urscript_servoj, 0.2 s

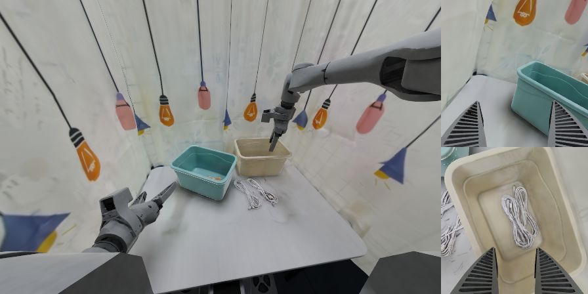R joints 45 -35 -127 -72 43 -41 61, 505 -274 199, 16 1 -99, 94 -29 15, 70. L joints 141 -17 -9 -167 -16 31 -10, 213 265 172, 93 2 -37, 14 -94 30, 119. Base. Camera -120 26 591, 84 -1 -54, 0 -100 1
servoj([0.7910, -0.6190, -2.2174, -1.2593, 0.7476, -0.7192, 1.0624]) # right
rq_move(107) # right
servoj([2.4525, -0.3053, -0.1619, -2.9079, -0.2821, 0.5378, -0.1814]) # left
rq_move(2) # left
set_base([0.000, 0.000, 0.0000])

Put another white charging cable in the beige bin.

servoj([0.8377, -0.6622, -2.1552, -1.4608, 0.8944, -0.9849, 0.9333]) # right
rq_move(106) # right
set_base([0.000, 0.000, 0.0004])
